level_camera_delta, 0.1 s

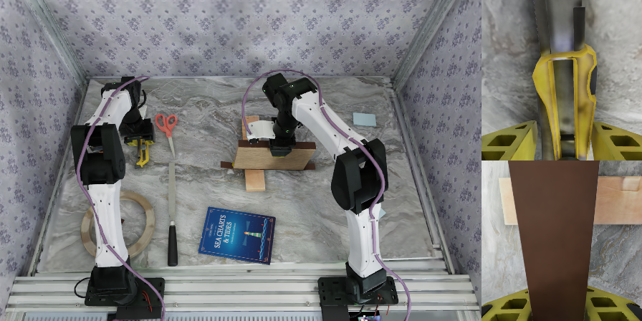R 102 844 518, -13 99 -1, -5 0 100, 22. L -325 956 610, 0 100 -1, 99 0 12, 35. Camera 971, 0 87 49, 100 0 0

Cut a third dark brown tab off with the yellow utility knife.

R501503500500500499478 L503465499501499498465
